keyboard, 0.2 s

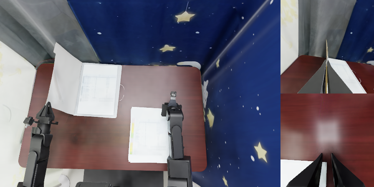R 162 1055 232, -3 85 53, 100 6 -3, 24. L -428 874 197, 9 -7 99, 96 -24 -11, 2. Camera 1078, 0 96 27, 100 0 0

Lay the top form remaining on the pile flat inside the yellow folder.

L> x2
